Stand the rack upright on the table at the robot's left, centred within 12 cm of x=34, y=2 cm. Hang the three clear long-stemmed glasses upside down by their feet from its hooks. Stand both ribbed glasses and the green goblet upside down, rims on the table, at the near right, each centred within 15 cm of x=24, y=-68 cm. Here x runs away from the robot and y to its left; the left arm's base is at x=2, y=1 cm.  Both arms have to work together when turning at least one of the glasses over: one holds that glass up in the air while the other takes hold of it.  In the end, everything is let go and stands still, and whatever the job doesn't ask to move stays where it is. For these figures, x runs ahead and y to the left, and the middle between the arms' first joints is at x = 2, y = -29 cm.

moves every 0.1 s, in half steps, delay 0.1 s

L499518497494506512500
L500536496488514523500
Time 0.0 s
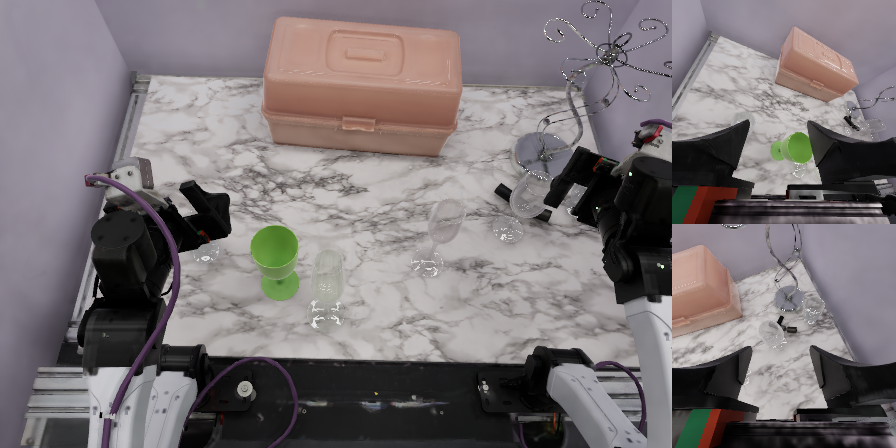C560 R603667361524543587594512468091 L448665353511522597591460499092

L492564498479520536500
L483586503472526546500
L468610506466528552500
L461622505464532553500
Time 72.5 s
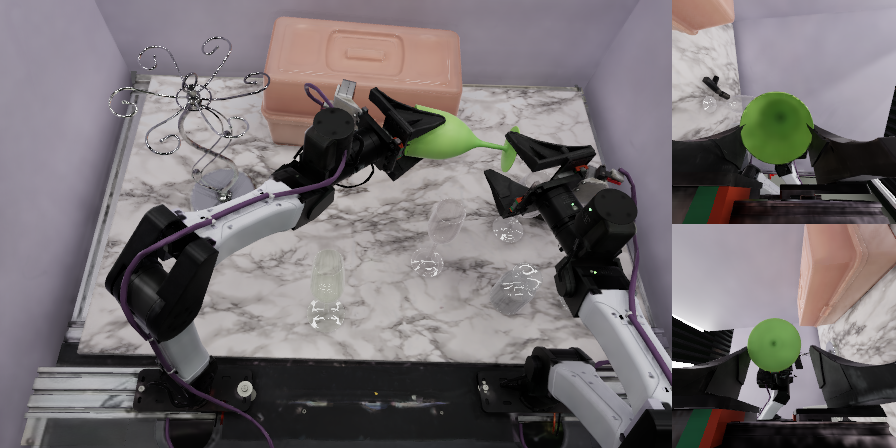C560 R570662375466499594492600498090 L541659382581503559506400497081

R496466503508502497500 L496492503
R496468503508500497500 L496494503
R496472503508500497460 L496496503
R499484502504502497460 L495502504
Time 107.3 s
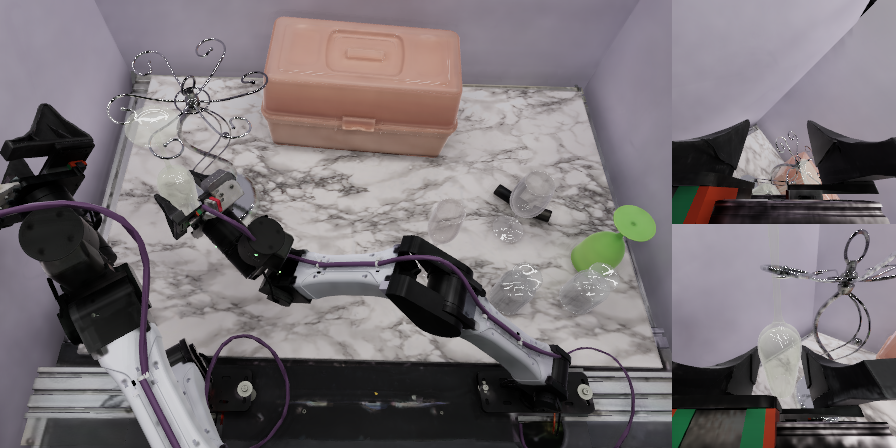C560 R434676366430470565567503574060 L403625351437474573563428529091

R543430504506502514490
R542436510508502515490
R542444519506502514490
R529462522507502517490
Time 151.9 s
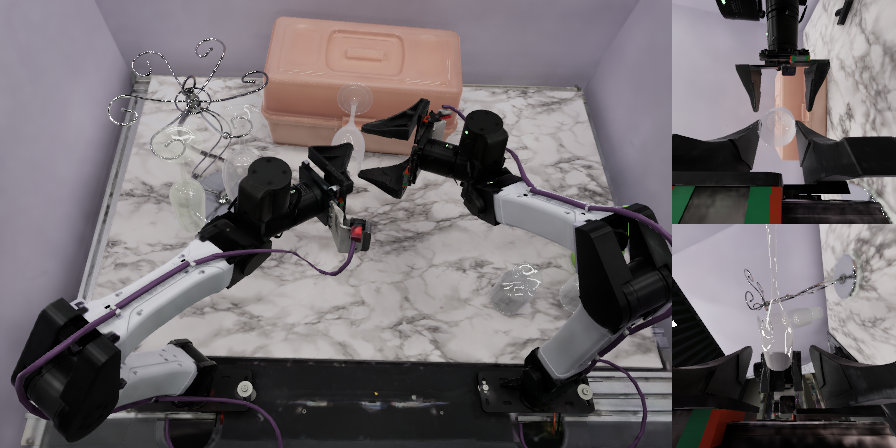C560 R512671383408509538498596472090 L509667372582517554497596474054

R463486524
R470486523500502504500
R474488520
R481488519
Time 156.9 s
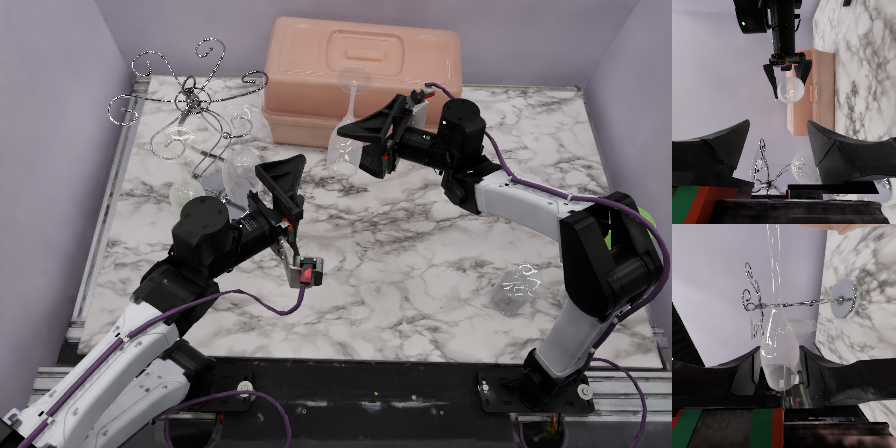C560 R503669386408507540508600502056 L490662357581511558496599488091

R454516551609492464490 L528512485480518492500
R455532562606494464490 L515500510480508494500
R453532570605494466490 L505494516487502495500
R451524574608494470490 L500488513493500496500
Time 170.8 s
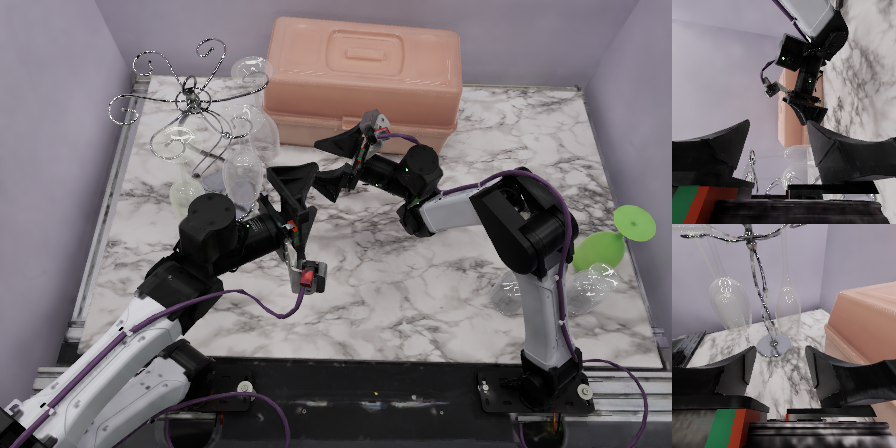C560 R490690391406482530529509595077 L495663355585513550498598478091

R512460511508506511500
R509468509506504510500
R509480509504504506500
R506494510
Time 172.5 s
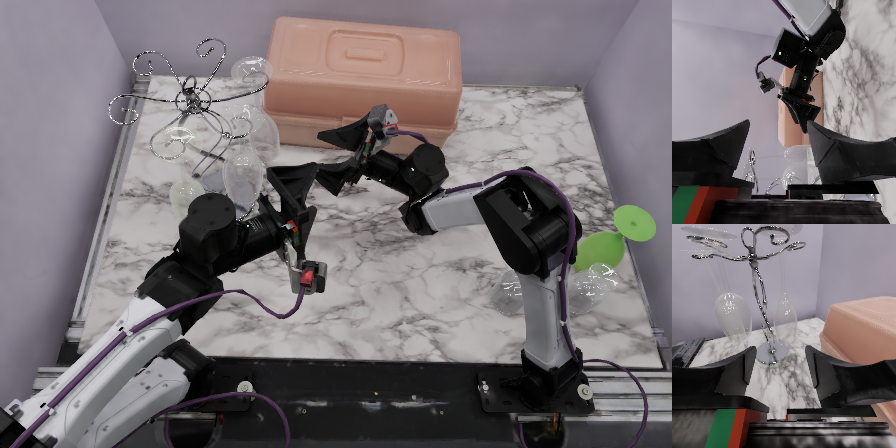C560 R491684392408476531531507595077 L495663355585513550498598478091

hold
hold
hold
hold
hold
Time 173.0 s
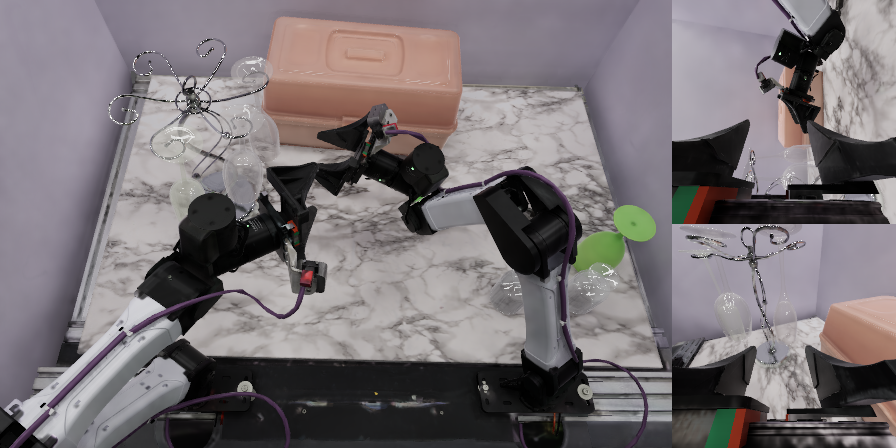C560 R491684393408476531531507595077 L495663355585513550498598478091

hold
hold
hold
hold
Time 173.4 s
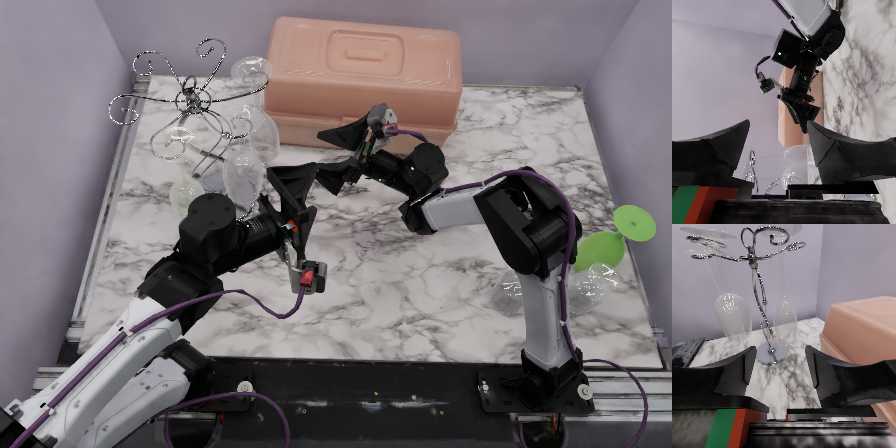C560 R491684393408476531531507595077 L495663355585513550498598478091

done
